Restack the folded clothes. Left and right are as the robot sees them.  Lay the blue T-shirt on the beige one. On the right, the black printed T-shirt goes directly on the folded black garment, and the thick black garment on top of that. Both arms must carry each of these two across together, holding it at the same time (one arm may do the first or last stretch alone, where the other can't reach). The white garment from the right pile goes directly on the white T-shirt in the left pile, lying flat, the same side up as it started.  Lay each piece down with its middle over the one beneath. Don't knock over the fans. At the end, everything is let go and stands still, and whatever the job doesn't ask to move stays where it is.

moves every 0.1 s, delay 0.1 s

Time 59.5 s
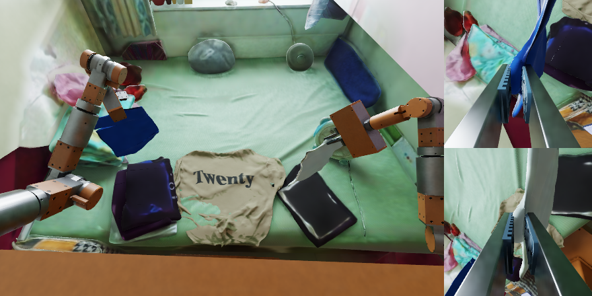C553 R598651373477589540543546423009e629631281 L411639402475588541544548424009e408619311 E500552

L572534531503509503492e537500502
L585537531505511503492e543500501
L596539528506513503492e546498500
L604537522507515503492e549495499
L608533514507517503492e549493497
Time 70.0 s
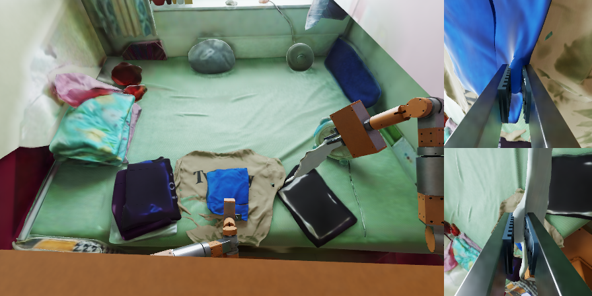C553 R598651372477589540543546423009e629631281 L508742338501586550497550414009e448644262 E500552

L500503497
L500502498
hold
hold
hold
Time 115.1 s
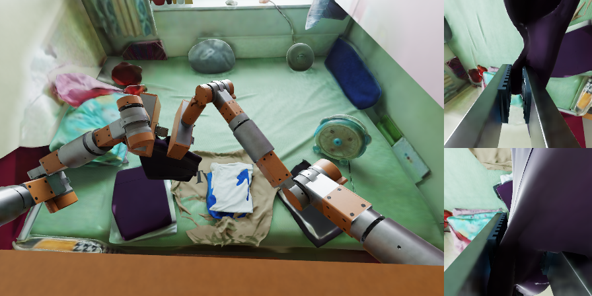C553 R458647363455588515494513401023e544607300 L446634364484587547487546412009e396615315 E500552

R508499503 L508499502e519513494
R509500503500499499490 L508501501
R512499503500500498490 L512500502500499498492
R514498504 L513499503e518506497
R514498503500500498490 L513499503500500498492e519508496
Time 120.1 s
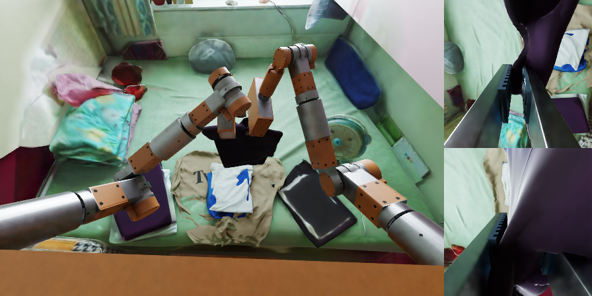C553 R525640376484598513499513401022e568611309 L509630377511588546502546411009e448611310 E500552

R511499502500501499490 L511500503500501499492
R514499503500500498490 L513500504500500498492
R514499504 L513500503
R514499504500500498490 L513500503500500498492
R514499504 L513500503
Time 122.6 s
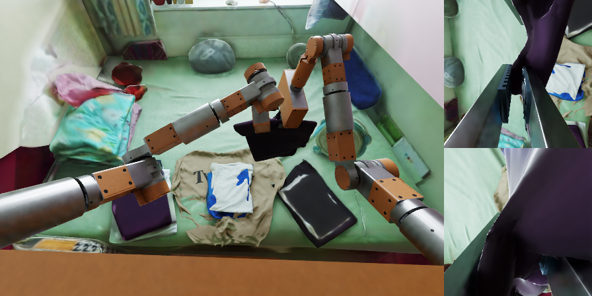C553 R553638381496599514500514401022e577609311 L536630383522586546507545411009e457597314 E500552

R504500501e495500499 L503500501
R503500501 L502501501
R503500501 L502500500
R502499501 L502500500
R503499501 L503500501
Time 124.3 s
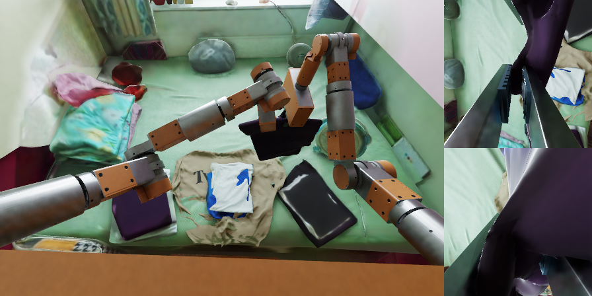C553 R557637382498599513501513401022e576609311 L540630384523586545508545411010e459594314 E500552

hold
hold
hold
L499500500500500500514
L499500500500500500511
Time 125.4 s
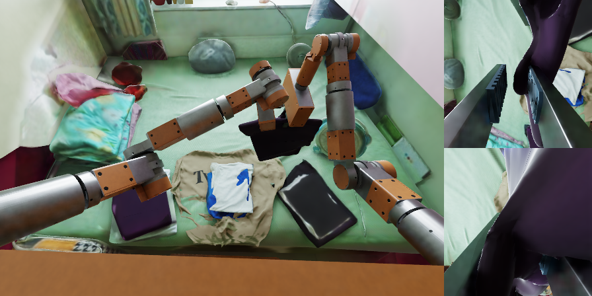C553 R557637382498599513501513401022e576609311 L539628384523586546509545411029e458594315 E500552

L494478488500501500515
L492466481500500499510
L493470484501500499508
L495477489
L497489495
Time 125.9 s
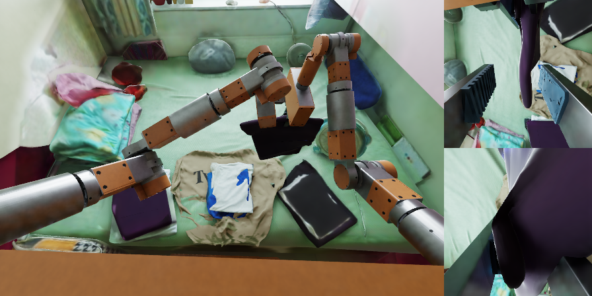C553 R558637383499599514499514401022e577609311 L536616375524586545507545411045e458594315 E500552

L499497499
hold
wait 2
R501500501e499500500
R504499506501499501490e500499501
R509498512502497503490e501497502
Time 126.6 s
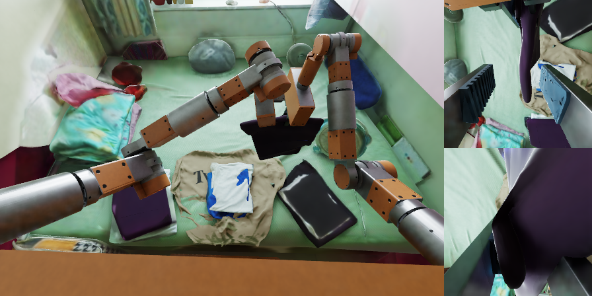C553 R558637384497599514500514401022e577609312 L536615375524586545507545411045e458593315 E500552

R515496518503496505490e501496503
R519496522504496507490e502494504
R523497525505495508490e503493504
R528500526505494508490e504492505
R532502526506493508490e505491505
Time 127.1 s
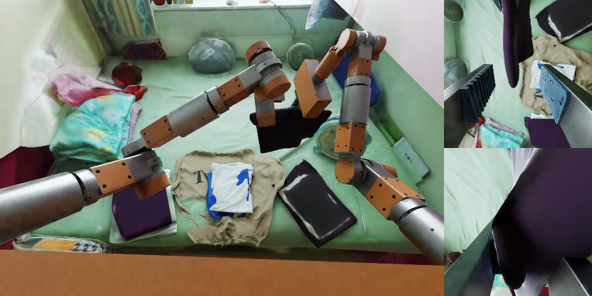C553 R570635396484596522508523403022e578606313 L536615375524586545507545411045e458593315 E500552

R534505525507493508490e506492505
R534509522507493507490e506492505
R534513520507492507490e507492505
R532517517508492506490e508492505
R529519514508493505490e507494504
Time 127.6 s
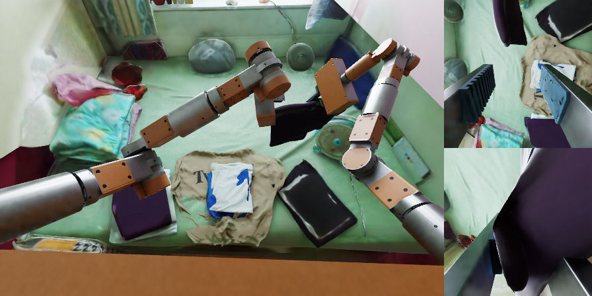C553 R591642408469589533520540411021e582601316 L536615375524586545507545411045e458593316 E500552

R524521511508492504490e507493504
R520522508507492504490e508494504
R516522507507493503490e508494503
R512520506507494502490e507496503
R508518503505495502490e506497502
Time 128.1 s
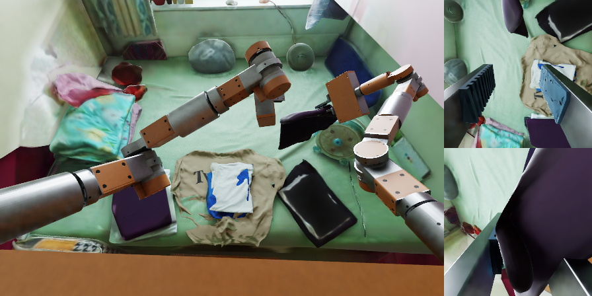C553 R601652411461583540529552420021e585598317 L536615375524586545507545411045e458593316 E500552

R506515502504495502490e506496502
R503511502504496501490e504497502
R501506501502498501490e501499500
R500502500e501500500
hold
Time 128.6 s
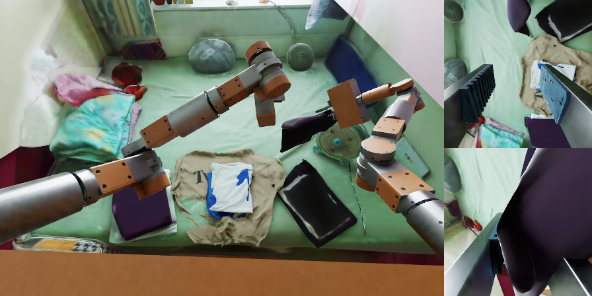C553 R602657412457580542532557424021e588597318 L536615375524586545507545411045e458593316 E500552

hold
hold
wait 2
R501506498
R502512496
R501512496
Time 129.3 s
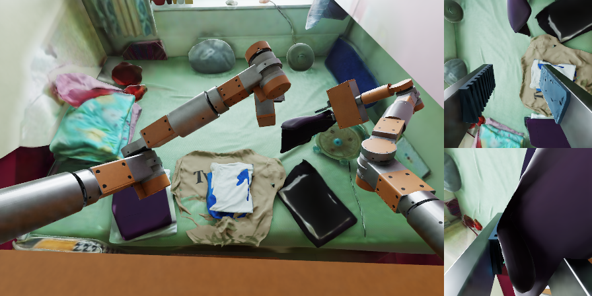C553 R602658412457580542532557425021e588599317 L536615375524586545507545411045e458593316 E500552

R502511495
R503511492e501517491
R503511491e501519490
R505514490
R505512492501500499490
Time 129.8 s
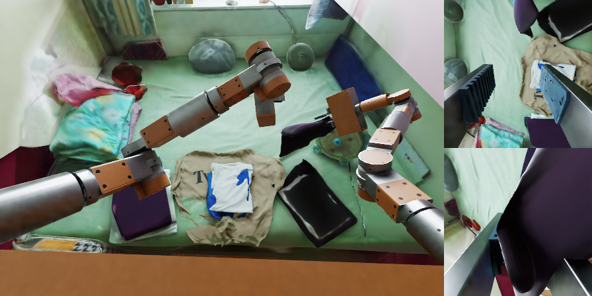C553 R604665407457580542532557424021e588605314 L536615375524586545507545411045e458593316 E500552

R504512492
R502509494
R502506493
R505506490e502513492
R505507488e502515491
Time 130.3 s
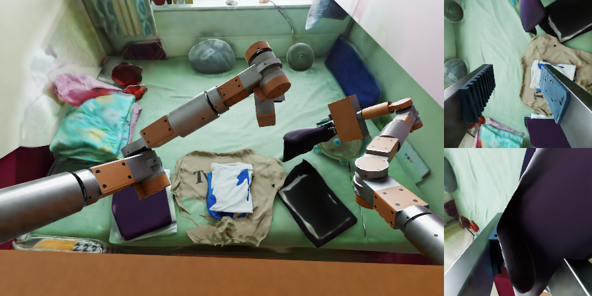C553 R605668403457579543532558425021e588609311 L536615375524586545507545411045e458593315 E500552

R506509487
R506508489
R505507489
R505507488
R503505493
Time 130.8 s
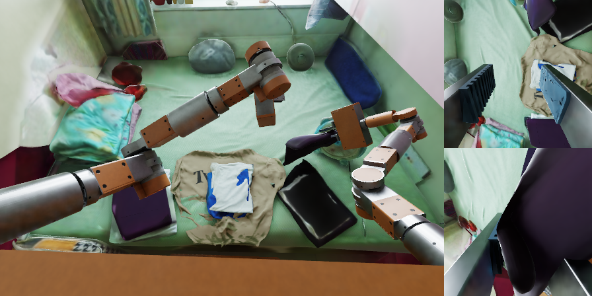C553 R609673397457580542532557425021e587614308 L536615375524586545507545411045e458593315 E500552

R503505493
R505506491
R505508489e503512491
R505508489e503512491
R506510487
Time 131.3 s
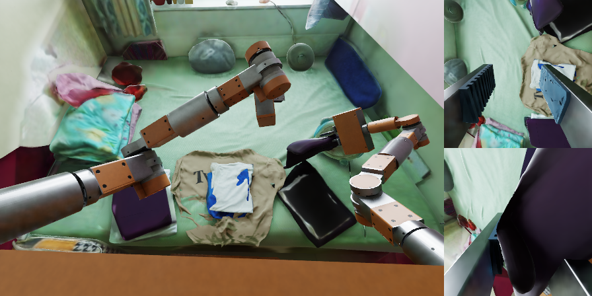C553 R610675393457580542533557425021e587617305 L536615375524586545507545411045e458593315 E500552

R506509488
R505508489
R503506491
R504506491
R505507490
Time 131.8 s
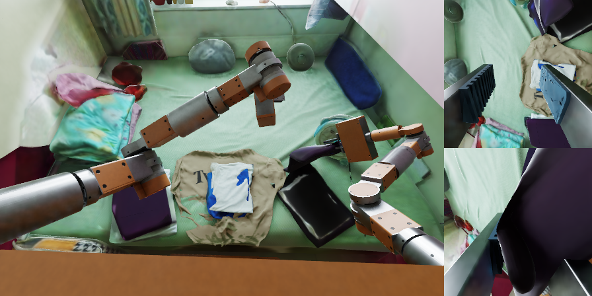C553 R613679387457580542533557425021e587622302 L536615375524586545507545411045e458593315 E500552

R505508489
R505509489
R505508489500500501490
R505508489
R505508489
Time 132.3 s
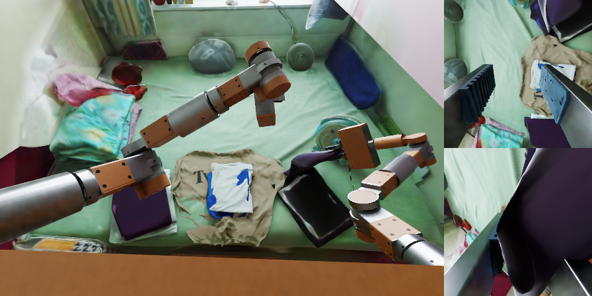C553 R614683382456579542532558425021e587624299 L536615375524586545507545411045e458593315 E500552

R504506491
R504507491
R504509491501500500490
R505509490
R505509489
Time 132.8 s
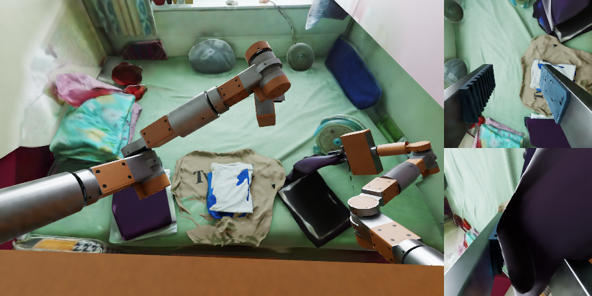C553 R616686377456579543532559426021e588627296 L536615375524586545507545411045e458593315 E500552

R505509489
R505509489
R505509490
R503507493
R503508493501500500490
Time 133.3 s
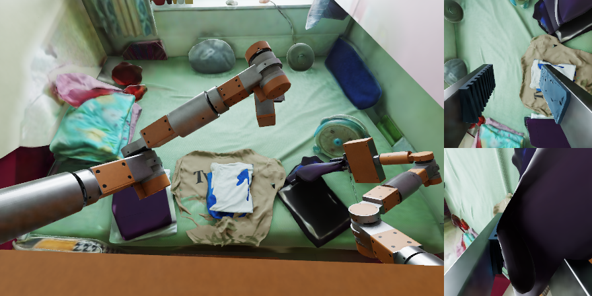C553 R618690372456579543532559426021e588630293 L536615375524586545507545411045e458593315 E500552

R504510491
R504511489
R504510490500500501490
R504510490
R505510490501500500490
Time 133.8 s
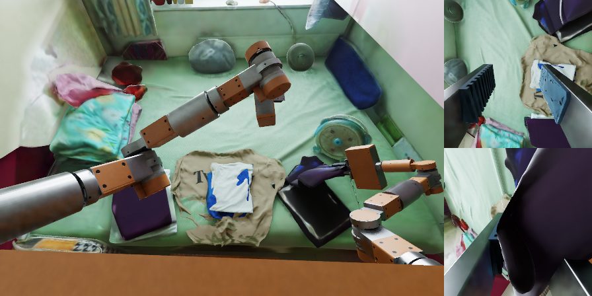C553 R621695367456578545532560427021e589633290 L536615375524586545507545411045e458593315 E500552

R504511491
R503508493
R503507493
R503509492501500501490
R504511491
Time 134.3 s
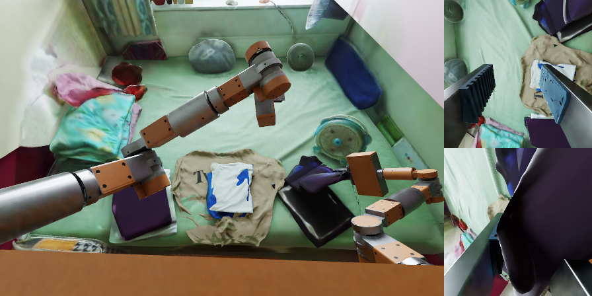C553 R623700363456577546531561428021e590635286 L536615375524586545507545411045e458593315 E500552

R504512491
R504511491
R504511491501500500490
R504511491
R502508493
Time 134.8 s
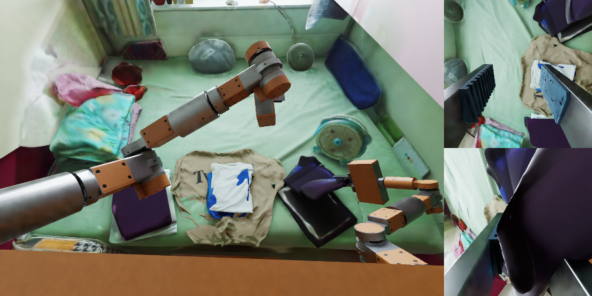C553 R625705358456577547531562428021e592637283 L536615375524586545507545411045e458593315 E500552

R502508494501500501490
R503510493
R504511492
R504511492501500500490
R504511491
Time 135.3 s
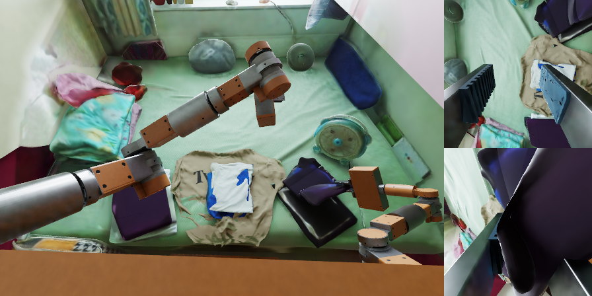C553 R626710355455575548530564429021e594639280 L536615375524586545507545411045e458593315 E500552

R503511491501500500490
R504512492
R502508494
R502508494501499501490
R503510493
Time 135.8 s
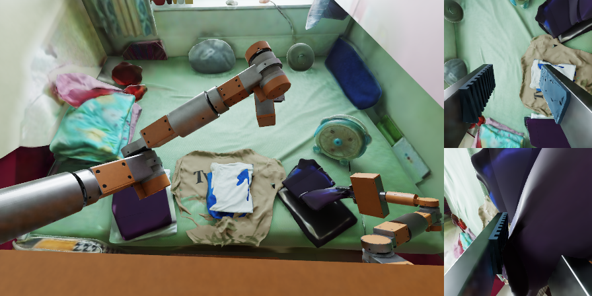C553 R627714352454573550529566431021e596641277 L536615375524586545507545411045e458593316 E500552

R504511492501500500490
R503512492
R503513491501499501490
R503512491502499501490
R504512491
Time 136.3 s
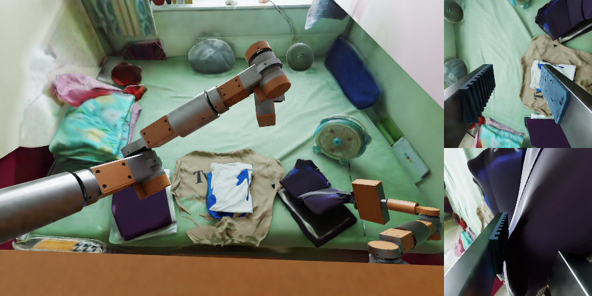C553 R630720348454572552529568432021e599642274 L536615375524586545507545411045e458593316 E500552

R502510494
R502509495501500500490
R503511493
R503512492502500501490
R503512493
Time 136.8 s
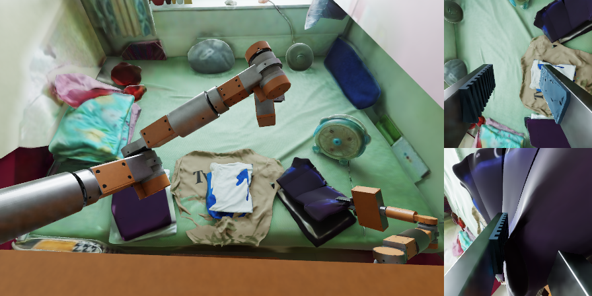C553 R630726344453571553529569434021e602643271 L536615375524586545507545411045e458593315 E500552

R503512493501500501490
R503511494
R503510494501500501490
R502509494
R502506495
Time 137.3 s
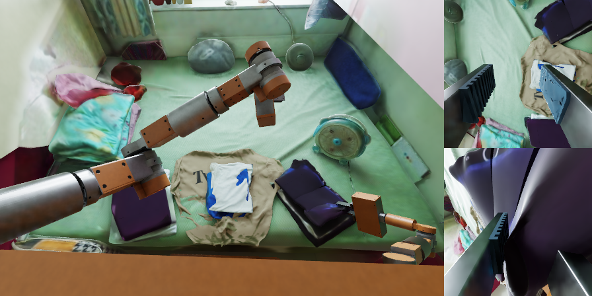C553 R632732341452569554528570435021e607644268 L536615375524586545507545411045e458593315 E500552

R501505497502500501490
R501507497503500501490
R502507496503500501490
R501506497
R501506497502499501490
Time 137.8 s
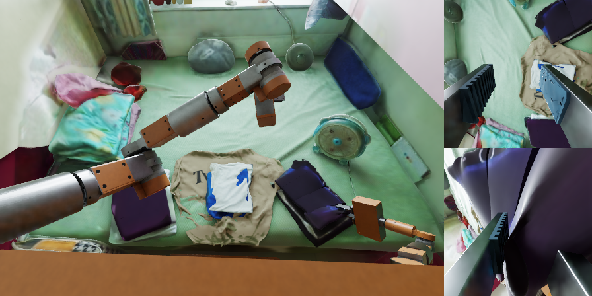C553 R633735340451566557527573437021e611644266 L536615375524586545507545411045e458593315 E500552

R501505497
R502504497502500501490
R501504498
R501504498502500500490
R501503498
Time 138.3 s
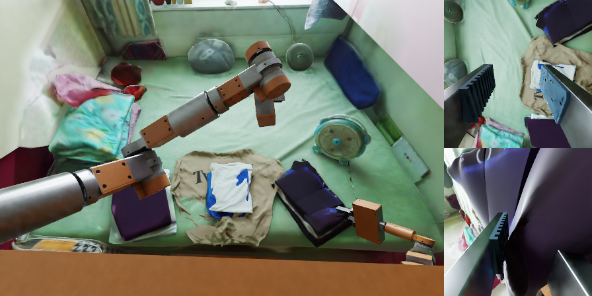C553 R633737339450563559526576440021e615644264 L536615375524586545507545411045e458593315 E500552

R500504498501500501490
R500504499
R501502499
R501502498504500501490
R501503498507500503490
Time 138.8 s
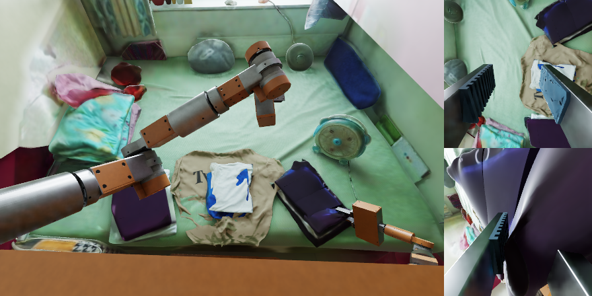C553 R632739338448559562524579444021e622643260 L536615375524586545507545411045e458594316 E500552

R501503497507500503490
R503502498507500503490
R502501498504500502490e519503490
R501504498504500501490e513506492
R501500498505499502490
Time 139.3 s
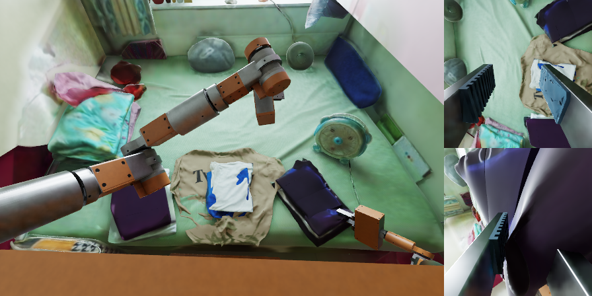C553 R631738335447552567521585451021e629641252 L533614374524586545507545411045e455593315 E500552

R501502499503500502490
L501497500
L500496500
L500497500
hold
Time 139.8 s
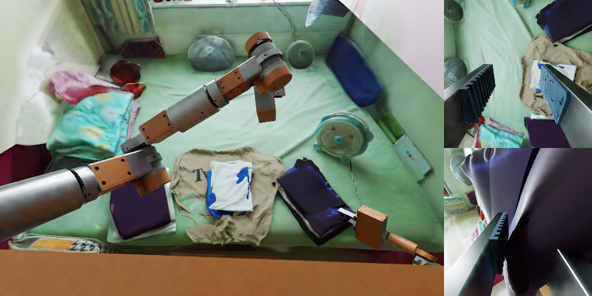C553 R635734335445549567520586454021e637639252 L536610373523586546509545411045e460590313 E500552

hold
hold
hold
hold
R501501500500499500514
R501501500500499500511
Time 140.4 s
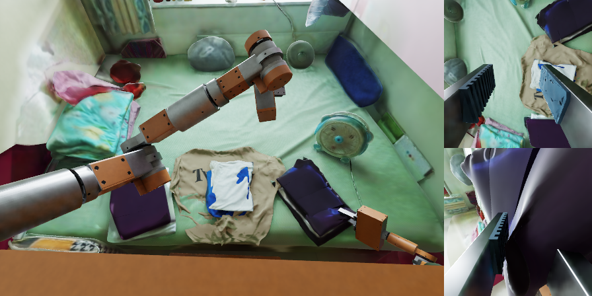C553 R635734335445549567521586454024e636639252 L536609373523586546509545411045e460589313 E500552

R503498497500500500523
R505493494500499500515
R510482489500499500512
R515474484
R509475487499500499512e571446462 Le497489496
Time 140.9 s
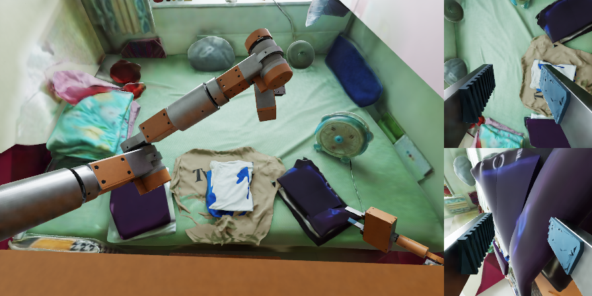C553 R641725332445548569521587456054e633638249 L537609373523586546509545411045e460588313 E500552

R506477492499500499510e619422442 Le497490496
R504474474496498501505e645404433 Le499492496
R505470463494498502511e654396434
R508462460494498502511e660388438 L500503499
R504469463495498503509e653392452 L500505499e502506502
